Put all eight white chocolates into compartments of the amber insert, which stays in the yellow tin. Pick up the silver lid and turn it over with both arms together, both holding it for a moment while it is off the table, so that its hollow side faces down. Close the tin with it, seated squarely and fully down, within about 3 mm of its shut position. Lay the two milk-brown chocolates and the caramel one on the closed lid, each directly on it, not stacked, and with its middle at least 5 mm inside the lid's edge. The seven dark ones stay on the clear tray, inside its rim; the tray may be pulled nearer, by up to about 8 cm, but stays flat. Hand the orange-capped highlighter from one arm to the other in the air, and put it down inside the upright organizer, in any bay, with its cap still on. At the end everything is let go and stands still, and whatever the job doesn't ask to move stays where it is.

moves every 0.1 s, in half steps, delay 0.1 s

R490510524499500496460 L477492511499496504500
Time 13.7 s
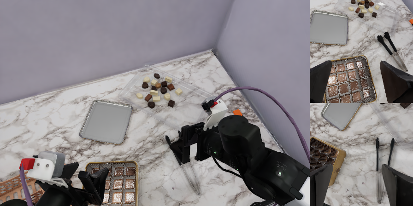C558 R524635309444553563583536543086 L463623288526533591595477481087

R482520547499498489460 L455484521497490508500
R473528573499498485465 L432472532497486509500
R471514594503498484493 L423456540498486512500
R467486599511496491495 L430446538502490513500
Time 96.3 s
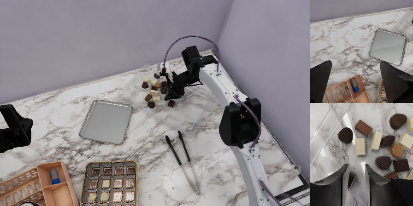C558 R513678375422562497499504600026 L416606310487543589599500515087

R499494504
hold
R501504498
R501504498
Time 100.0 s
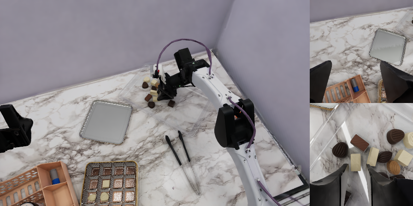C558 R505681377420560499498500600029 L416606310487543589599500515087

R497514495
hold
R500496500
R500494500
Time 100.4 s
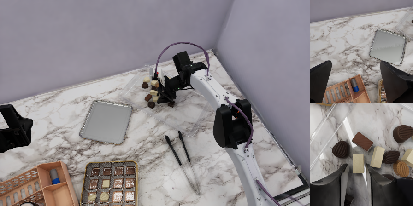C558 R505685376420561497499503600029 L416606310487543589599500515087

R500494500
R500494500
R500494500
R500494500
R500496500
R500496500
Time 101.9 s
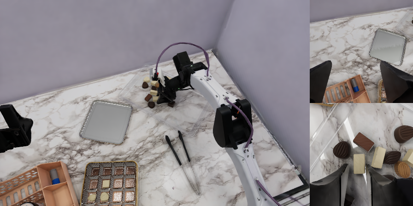C558 R505685375420560496498504600027 L416606310487543589599500515087

R499494502500500500484
R499494502500500500490
R499496502500500500490
R502500501500500500490
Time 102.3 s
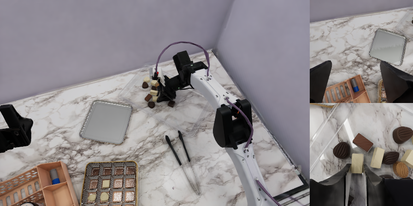C558 R505684376420560497498503600019 L416606310487543589599500515087

R503506499
R501508496
R501508496
R501508496
R501508496
R501508498
R501508498
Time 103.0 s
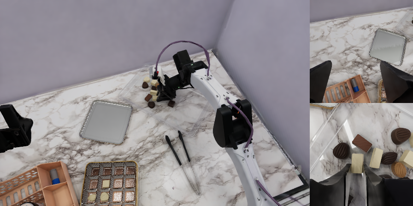C558 R505683376420560497498503600019 L416606310487543589599500515087

R501506498
R503506499
hold
R499496504
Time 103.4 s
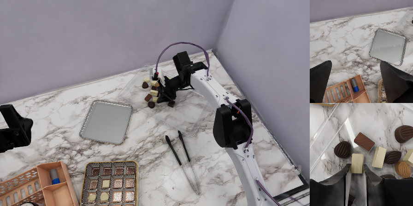C558 R505685375420560496498505600019 L416606310487543589599500515087

R498494506
R498494506
R498494506
R499494504
R499494504
R499494504
R499494504
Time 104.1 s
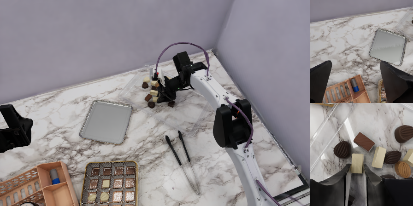C558 R505685375420560496498504600019 L416606310487543589599500515087

R499494502
R499494502
R499494502
R499494502
R499494502
R499496502
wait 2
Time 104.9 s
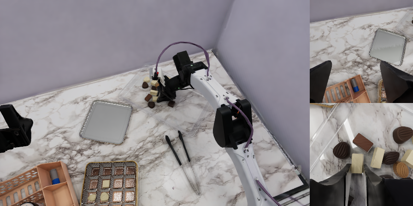C558 R505684376420560497498503600019 L416606310487543589599500515087

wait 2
R503474499502500501490
R505448497504500501490
R504420495507502504490
R501394492509502505490
R479386474510504501490
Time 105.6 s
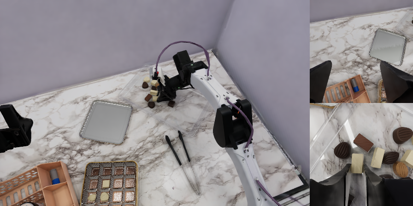C558 R505682375420560497498503600019 L416606310487543589599500515087

R459388459507508498490
R455418451502510494490
R438446446499512491490
R436468445496516486490
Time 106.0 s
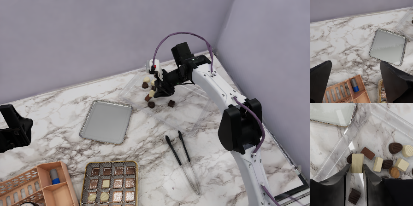C558 R500667371419559499498499600019 L416606310487543589599500515087

R442478445495520484490
R444472446497522482490
R446460446501524484490
R446454446503524484490
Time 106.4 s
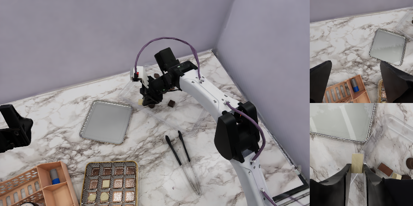C558 R489667360423564498500503600019 L416606310487543589599500515087

R449456445503524484490
R451462444503524486490
R454468441503524486490
R458474437503522486490
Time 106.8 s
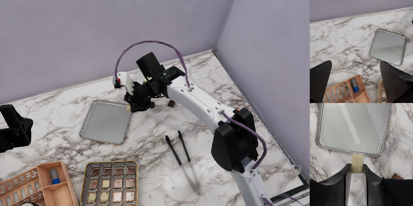C558 R479663349428569501504503600019 L416606310487543589599500515087

R457472439504520487490
R457470439504518487490
R460472436506516489490
R463472435506516489490
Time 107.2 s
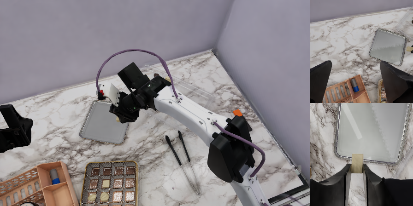C558 R470662338433574502507504600019 L416606310487543589599500515087

R463468433505514491490
R467468430505512491490
R470472427505510491490
R470472427506508494490
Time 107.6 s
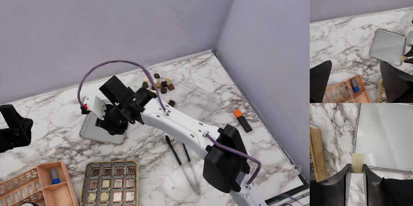C558 R462662326436577501506503600019 L416606310487543589599500515087

R472472427508506496490
R472470425508506496490
R474474426508504496490
R477480425508504496490
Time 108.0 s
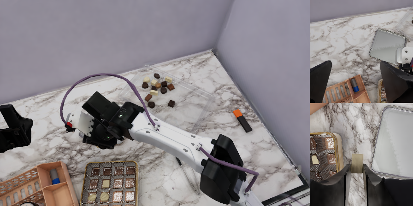C558 R455662312438579499502502600019 L416606310487543589599500515087

R479484423506502496490
R482486422506502496490
R484488427506502496490
R490490435506504496490
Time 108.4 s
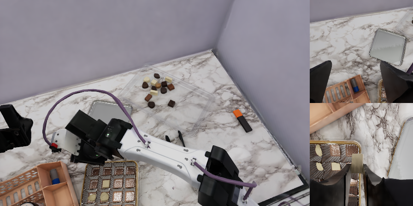C558 R450662300440580497497502600019 L416606310487543589599500515087

R496492448506506496490
R501492460506508496490
R504492474506510496490
R507500485506510496490
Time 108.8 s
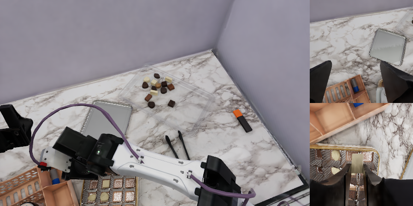C558 R446662289441580494492501600019 L416606310487543589599500515087

R511506493504510495490
R511510497504510495490
R511514497504510493490
R509516497504510493490
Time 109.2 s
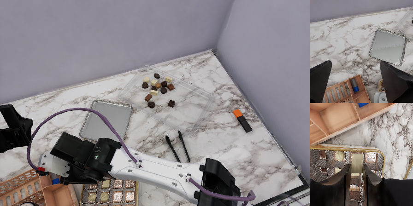C558 R446663287442581494492501600019 L416606310487543589599500515087

R508518496504508493490
R508522496504508493490
R509522499504510493490
R509522503504510493490
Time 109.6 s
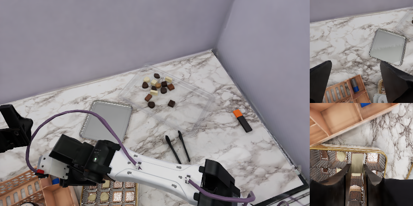C558 R446663285442581494491501600019 L416606310487543589599500515087

R509522503504510493490
R509520505504510495490
R509520505504510495490
R509518505504510495490
R505510504503508497490
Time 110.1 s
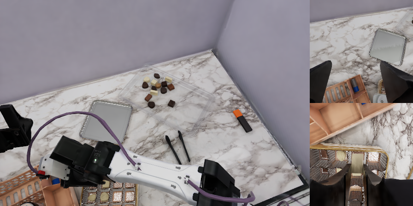C558 R447666285444583495492501600019 L416606310487543589599500515087

R499498504504506501490
R494492504
R497492503
R497490501
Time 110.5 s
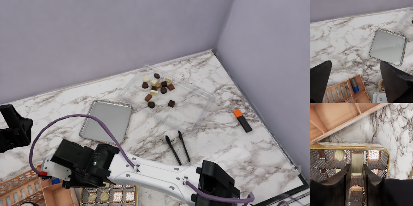C558 R448667286445584498496500600019 L416606310487543589599500515087

R497490501
R500492500
R501492498
R501492498
R500492500
R500492500
R500492500
R501494498
R500494500
R501494498
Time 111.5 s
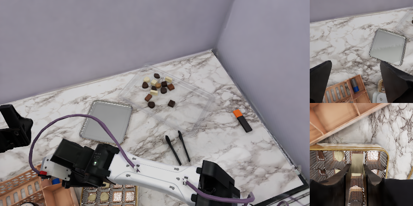C558 R447667286445583498496500600019 L416606310487543589599500515087

hold
hold
hold
hold
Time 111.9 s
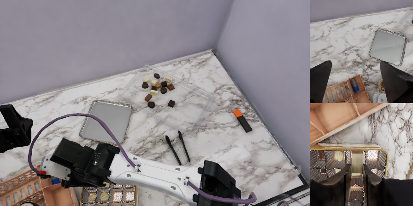C558 R447666286444583498496499600019 L416606310487543589599500515087

hold
R502516494497498495490
R503528491496498492490
R503530491496498492490
R503536492497498491490
R504546493497498489490
R504552495497498489490
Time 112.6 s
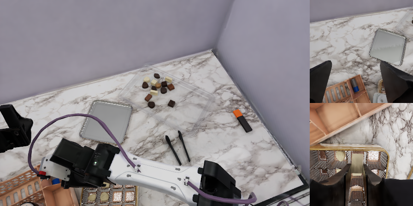C558 R447666285444583497495500600019 L416606310487543589599500515087

R506556496496498486490
R506556496496498486490
R506562496496498486490
R508566496497498484490
R507572498497498484490
R507576498495500484490
R507574498495500484490
R507568498497500484490
R507562498496500486490
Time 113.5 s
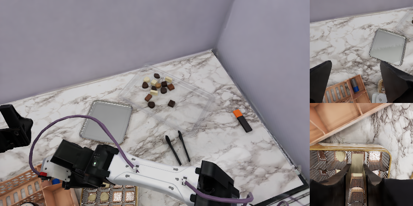C558 R447668285445584497495501600019 L416606310487543589599500515087

R507558498496500486490
R507556498496500486490
R507556498498500487490
R507552498497500489490
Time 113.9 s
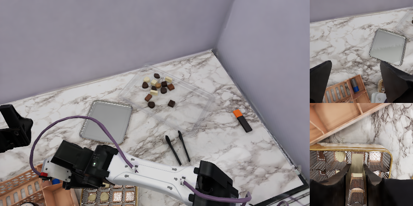C558 R448669285446584497495501600019 L416606310487543589599500515087

R504532499499500491490
R500510500
R497496501
R495488503
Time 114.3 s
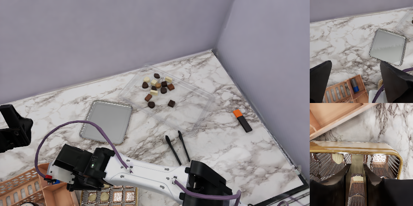C558 R449677284452587495495503600019 L416606310487543589599500515087

R495490503
R497494501
R497496501
R499496502
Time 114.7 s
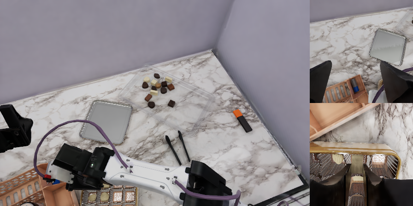C558 R449676284451587495495503600019 L416606310487543589599500515087

R499496502
R499496502
R499496502
R499496502
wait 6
R499496502499498502514
R499498502499498502505
R499498502
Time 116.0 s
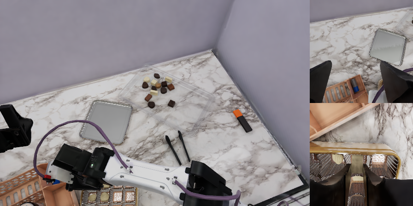C558 R449676285451587495495503600024 L416606310487543589599500515087

R498496499499500502495
R500498500
hold
hold
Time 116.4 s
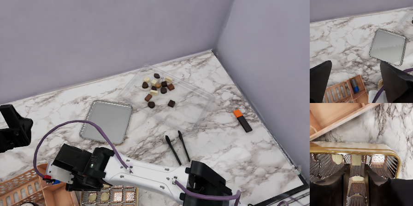C558 R449676285451587495495502600024 L416606310487543589599500515087

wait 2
R500470500500500506500
R500444500503500511500
R502416501503500516500
R502390501504500520500
R505388523506504521500
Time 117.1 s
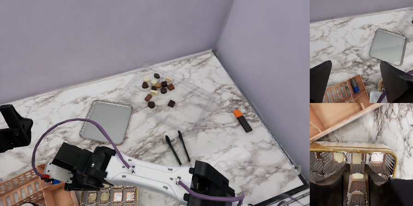C558 R448671284448585496495502600024 L416606310487543589599500515087

R509400541504506520500
R513438568502510513500
R518466592499512510500
R520482606499514508500
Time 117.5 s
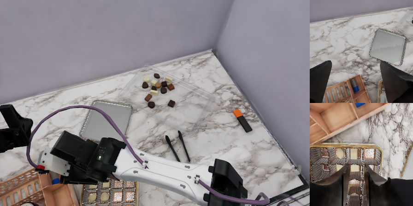C558 R448658289440580498497500600024 L416606310487543589599500515087

R513486580500510506500
R509488573500508506500
R508492572501506509500
R510498583499508508500
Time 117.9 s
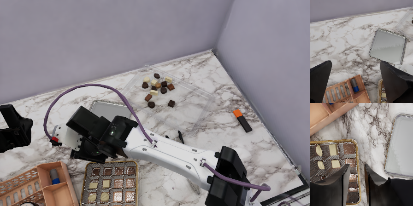C558 R452656303437578503504500600024 L416606310487543589599500515087

R510508571499508504500
R515510581501510504500
R514516583499508504500
R520526587497508503500
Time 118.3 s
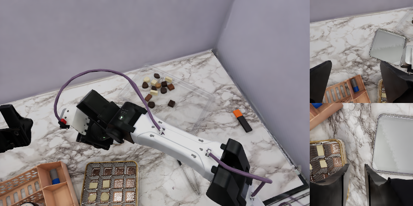C558 R455653313435575506510500600024 L416606310487543589599500515087

R513526574497508503500
R521530577497508501500
R521526577499508504500
R522524585499508504500
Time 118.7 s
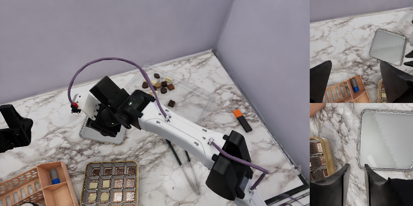C558 R459653325433574509515501599024 L416606310487543589599500515087

R518524573499508504500
R524524580501508504500
R530528575499508504500
R532528582499508504500
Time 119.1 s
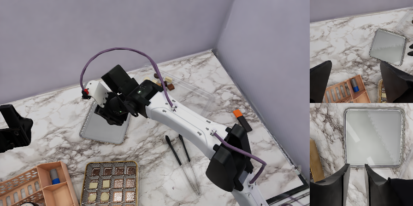C558 R463653335432572513520501598024 L416606310487543589599500515087

R525530570499506504500
R530532573499508504500
R535532573499508504500
R537530578498508506500
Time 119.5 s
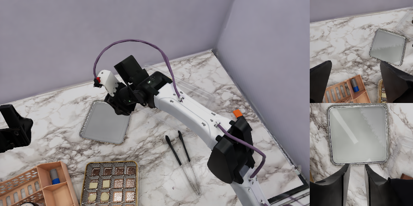C558 R469654346431570517525501597024 L416606310487543589599500515087

R532532568499506504500
R537532571499508504500
R540528570501506504500
R542526577502508507500
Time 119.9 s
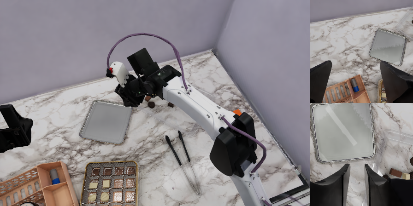C558 R476655355431569520530502595024 L416606310487543589599500515087

R535526566503506505500
R540528568501508504500
R543528567501506504500
R549528573502506507500
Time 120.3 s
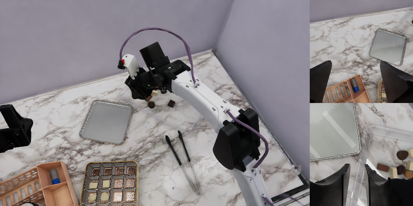C558 R483656364430567524535502594024 L416606310487543589599500515087

R542528563501506504500
R548530565501508504500
R551530563501508504500
R556532567502506507500
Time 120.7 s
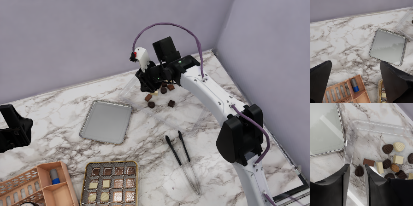C558 R491656373430565529539502592024 L416606310487543589599500515087

R546530558503506505500
R554530560503506505500
R554530560503506505500
R559530562502506507500
